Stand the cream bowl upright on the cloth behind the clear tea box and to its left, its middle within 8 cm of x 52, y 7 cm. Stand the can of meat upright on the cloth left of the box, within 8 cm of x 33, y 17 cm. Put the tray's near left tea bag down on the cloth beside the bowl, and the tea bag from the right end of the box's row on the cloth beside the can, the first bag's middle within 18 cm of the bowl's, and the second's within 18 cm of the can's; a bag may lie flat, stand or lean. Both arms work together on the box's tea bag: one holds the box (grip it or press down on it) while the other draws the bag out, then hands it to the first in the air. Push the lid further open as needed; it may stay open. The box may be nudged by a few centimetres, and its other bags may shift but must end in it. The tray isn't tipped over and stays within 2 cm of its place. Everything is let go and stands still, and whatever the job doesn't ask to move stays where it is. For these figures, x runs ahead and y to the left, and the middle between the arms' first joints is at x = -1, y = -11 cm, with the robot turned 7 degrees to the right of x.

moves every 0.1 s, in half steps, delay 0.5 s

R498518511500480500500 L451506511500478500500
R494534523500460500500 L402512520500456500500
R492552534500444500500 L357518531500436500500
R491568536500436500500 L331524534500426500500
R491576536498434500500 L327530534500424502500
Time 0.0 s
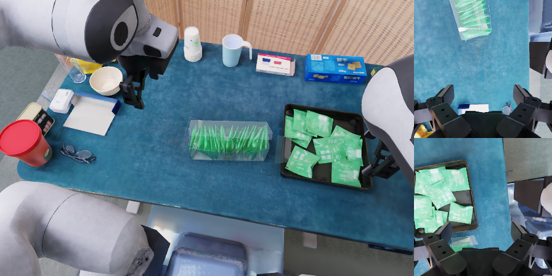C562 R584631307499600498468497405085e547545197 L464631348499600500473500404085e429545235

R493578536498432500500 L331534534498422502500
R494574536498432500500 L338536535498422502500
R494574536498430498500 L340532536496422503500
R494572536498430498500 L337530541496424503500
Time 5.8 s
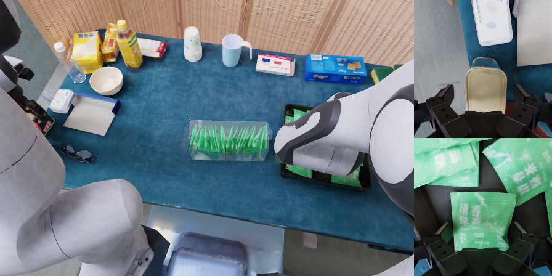C562 R576701332500600500588500452085e561546269 L354688368500600500595500467085e418549307

hold
L502496500
L502496500
L502496500
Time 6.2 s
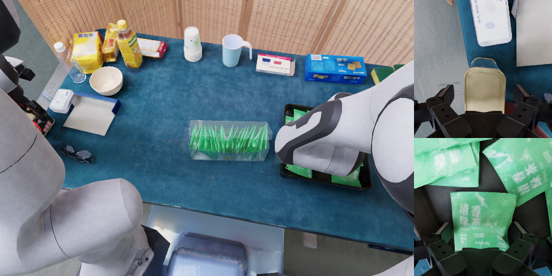C562 R576702332500600500588500452085e561546269 L354688368500600500595500467085e418549307

L502496500
L502496500
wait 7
R500500500500500500460 L500500500500500500460
R500500500500500500460 L500500500500500500460
R500500500500500500460 L500500500500500500460
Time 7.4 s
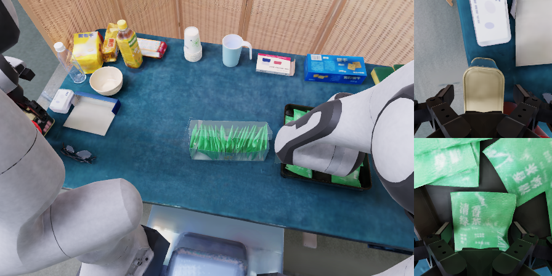C562 R575702332500600500588500452085e561546269 L354688368500600500595500467085e418549306

R500500500500500500460 L500500500500500500460
R500502498500500500460 L500500500500500500460
R500502498500500500460 L500500500500500500460
R500502498500498500460 L500502500500500500460
L500502500500500500460
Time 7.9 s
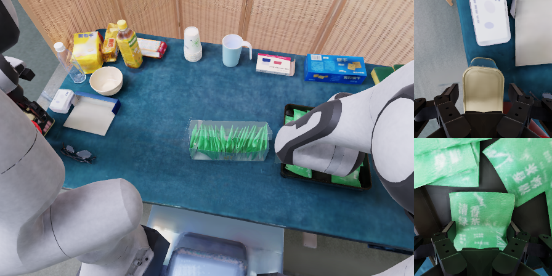C562 R576702332500600500588500452069e561546269 L354688368500600500595500467067e418549306

L500500500500500500460
L500502500
L500502500
L500500500
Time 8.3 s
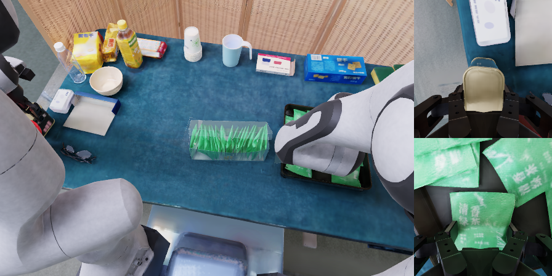C562 R576702332500600500588500452066e561546269 L354688368500600500595500467045e418549306

hold
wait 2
R500500498500500500460
R500500498500500500460
R500472500500500500460 L496496511
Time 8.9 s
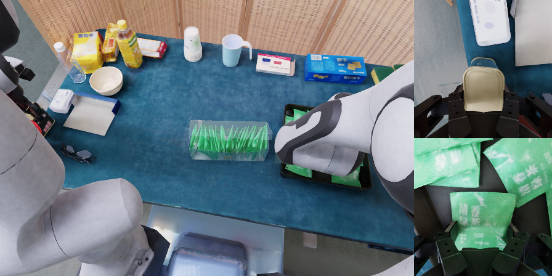C562 R576702332500600500588500453066e561546270 L354688368500600500595500467045e418549306

R500446500 L493490520
R501410506 L492462524
R502376510 L491434528
R503352514 L491394528
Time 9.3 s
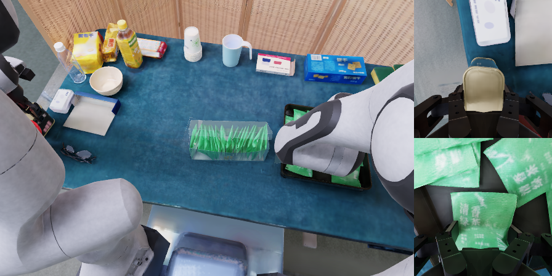C562 R576702332500600500588500453064e561546269 L354688368500600500595500467045e418549306

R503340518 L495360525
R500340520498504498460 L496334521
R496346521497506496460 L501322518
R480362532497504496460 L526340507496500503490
